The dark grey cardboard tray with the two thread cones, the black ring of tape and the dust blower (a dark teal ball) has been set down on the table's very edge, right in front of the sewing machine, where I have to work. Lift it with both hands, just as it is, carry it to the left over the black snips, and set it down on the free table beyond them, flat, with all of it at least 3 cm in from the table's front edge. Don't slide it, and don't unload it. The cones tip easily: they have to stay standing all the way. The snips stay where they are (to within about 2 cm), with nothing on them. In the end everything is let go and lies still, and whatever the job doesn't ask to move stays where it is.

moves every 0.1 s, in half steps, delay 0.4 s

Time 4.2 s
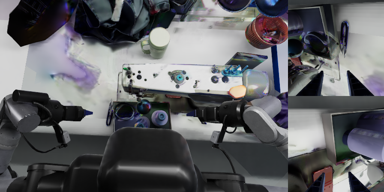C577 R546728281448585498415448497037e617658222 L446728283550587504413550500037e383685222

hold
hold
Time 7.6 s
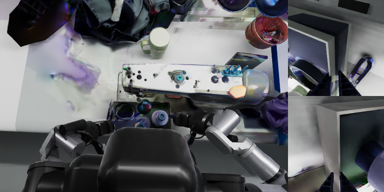C577 R531756285450585518413450495011e607683217 L468756279547584527413550495012e404700200

R497478472 L500478483
R497482480500504500490 L499482488502502499490
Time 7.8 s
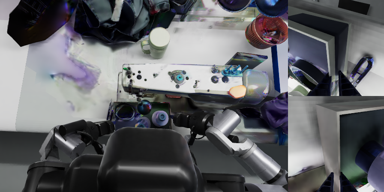C577 R531754284450585518413450495011e608682216 L468754278547584526413550495012e403699199

R496488491 L499486496
R496492498 L500492500
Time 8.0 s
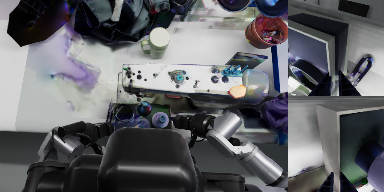C577 R531752280450585518413450497011e609680213 L468751275548584525413550496012e402698197

R498496501 L500494503
R497496502 L501496504
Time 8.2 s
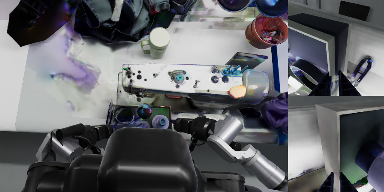C577 R531750278451585519413450498011e609679212 L468750274548584525414550497012e402697197

R497496502 L501496504
R497496502 L501496504
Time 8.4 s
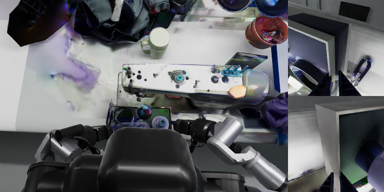C577 R531750278451585519413451498011e609679211 L468750273548584525414550497012e401697196

R498496501 L501496504
L501496502
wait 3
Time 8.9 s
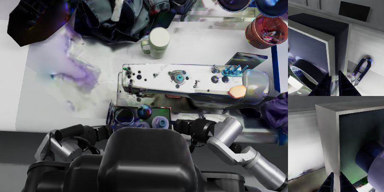C577 R531750278451585519413450498011e609679211 L468750274548584525414550497012e401697196

R492498499 L496498501
R486498498 L490498500
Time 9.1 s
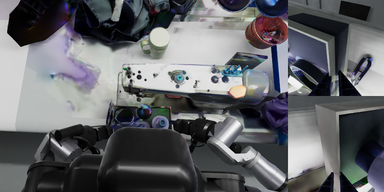C577 R531750278451585519413450498011e609679211 L467749274548584526414550497012e401696196

R472498496 L474498499500502500490
R461498491501502502490 L463498497500504500490
R445492493 L447496502498504501490
R435490493500504500490 L437496502
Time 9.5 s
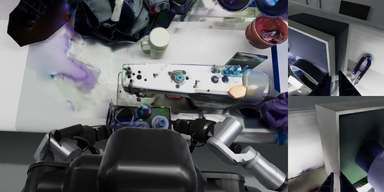C577 R530749278451585520413450498011e609680212 L466749274548584526414550497012e400695196

R423486497 L424492509500504503490
R415482496500502503490 L416490508498504501490
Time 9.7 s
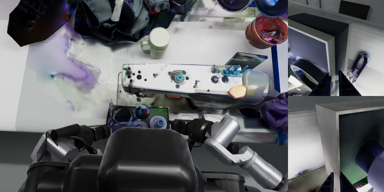C577 R526749278451585520413450499011e607683212 L463748274549584526414550499012e397693196

R411476501500502503490 L414486509500502500490e476462491
R411474501501502502490 L414484509498502501490e484470492
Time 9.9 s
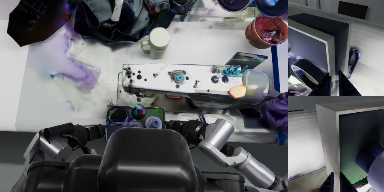C577 R521749277452585521413451501011e603688213 L457747275549584524414551500012e393689196

R414470504e443538567 L416480510
R415468506502500503490e447526579 L417476512
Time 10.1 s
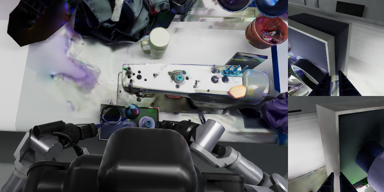C577 R511747277453585521413451503010e595697217 L447745276550584523414551503012e389683195

R415464513 L419472515498500501490
R416462515501500502490 L422470518498502501490
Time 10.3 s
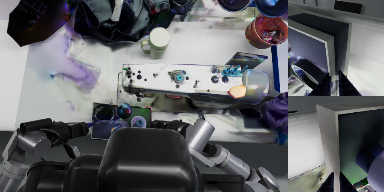C577 R502745277453586522413451504010e588702222 L439743277550584523414551504012e386679195

R419464522e463466645 L423474524
R421468528503498500490e461450641 L425476530498502501490
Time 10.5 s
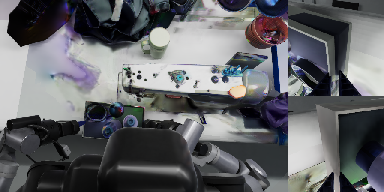C577 R494742278453585523413451505010e582705229 L431740279550584523414550504012e384676196

R422474536 L426482538
R423478540504500502490 L426484545500502500490
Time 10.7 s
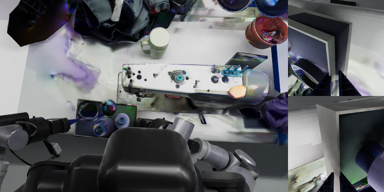C577 R487738280453585523413451507010e577703242 L423737281550584522414550505012e382674198

R425488543e437472562 L429494545
R425496546503502500490e440466560 L429500548499502498490
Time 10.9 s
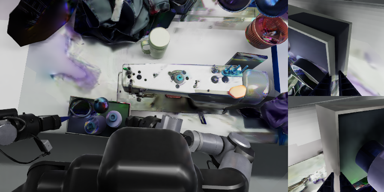C577 R481736282453585523413451507010e574701251 L418735283550584522413550505012e380672200

R427508549 L430512550
R428518551503502500490 L431520551
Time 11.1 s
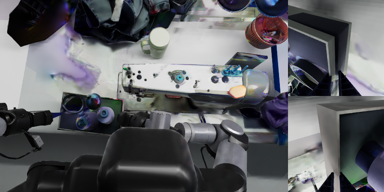C577 R472734286453585523413450507011e566697261 L408733289550584521413549507012e378671206

R437526549e452472533 L440530547496500498490
R444530549e459464535 L447532547
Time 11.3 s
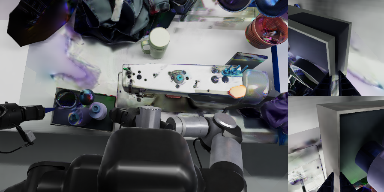C577 R466734290453585524413451507011e561695265 L403734293550584521413549508012e376671211

R457536547 L460538540
R463542540 L467544532
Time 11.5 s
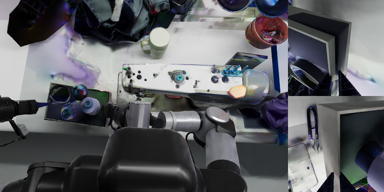C577 R458737296454585524413450508011e554692269 L394737300550584521413549508012e375672220

R474544532 L478546524
R482542526e482488509 L484544519
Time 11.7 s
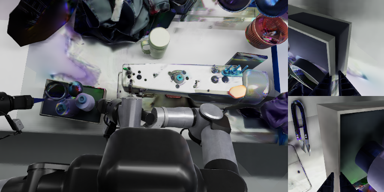C577 R453741300453585525414450508011e550690272 L389740305550584520414550508012e376673227

R488536517e488486511 L490538510
R491530514 L495532506
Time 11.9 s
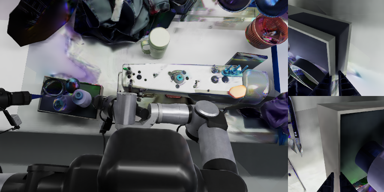C577 R449745304453585525414450508011e547690272 L386745308550584520413549508012e377675233

R494524509 L498524501
R496518505 L500520497
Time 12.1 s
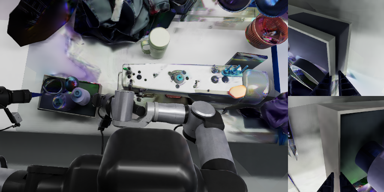C577 R448750306453585525414450508011e546689273 L384749310550584520413550508012e379676237

R497514502 L500514497
R497510502e498490507 L500512497
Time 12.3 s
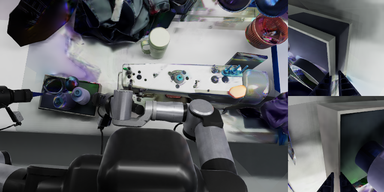C577 R447752307453585525414450508011e545689273 L384752311550584520414550508012e379677239

R497506502e498486511 L502506496
R498502504 L502504496
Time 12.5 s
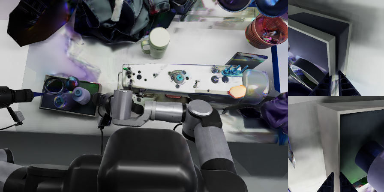C577 R447754307454585525414450508011e545689272 L384754311550584520414550507012e380678240

R500502503 L504502495
L504502495
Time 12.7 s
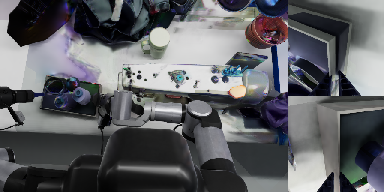C577 R447756307453585525414450508011e544688273 L384755311550584520413550507012e381679240

L505502496
L505502496
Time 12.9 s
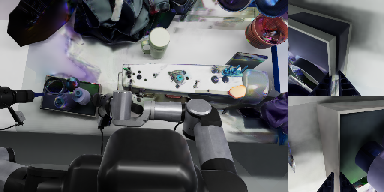C577 R447756307453585525414450508011e544688273 L383755311550584520413549507012e381679241

L505500496
L505500496
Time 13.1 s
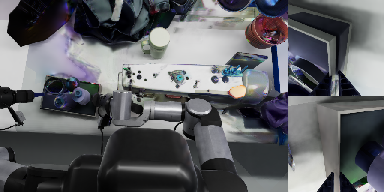C577 R447756307453585525414450508011e544688273 L383756311550584520413550507012e381679241

L505500496
L505500496
R500502503500500500522 L505500496500502500522
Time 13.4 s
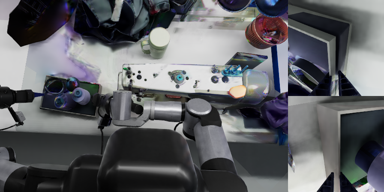C577 R447756307453585525414450508013e544688274 L384756311550584520413550507014e381679241

R500502503500500500522 L505500496500502500522
R502502503500500500516 L502502496499500498516
R504502502 L495504494
R504502502 L498502497
R504502502
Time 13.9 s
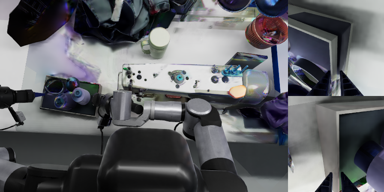C577 R446756307452584525414449507029e544688274 L385755311551584520414550508030e381679241

R504502502
R509490498 L490490497
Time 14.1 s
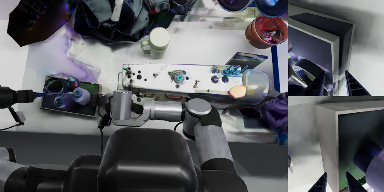C577 R446755307452584525414449507031e544688274 L384756311551584520414550507032e381679241

R512478493 L485478494
R519458486 L476458491
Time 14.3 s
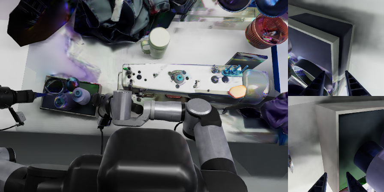C577 R446756307453584525414449507031e544688274 L384755311551584520414550507032e381679241

R524444482 L472446486
R528432477 L468432487
